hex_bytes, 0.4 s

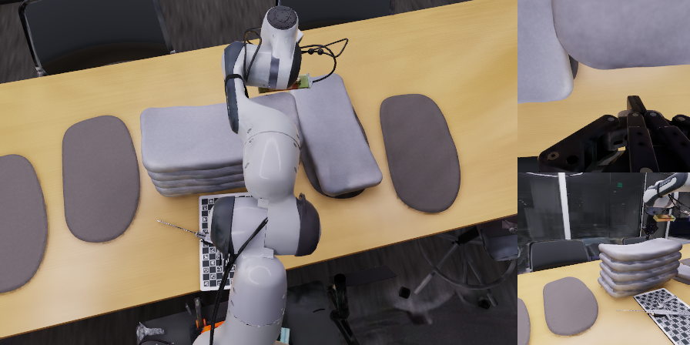R 53 1038 781, -3 98 22, -99 0 -14, 0. Camera 1299, 2 91 42, 100 -2 0

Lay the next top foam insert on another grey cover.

9D878780C8367F98F7FFE
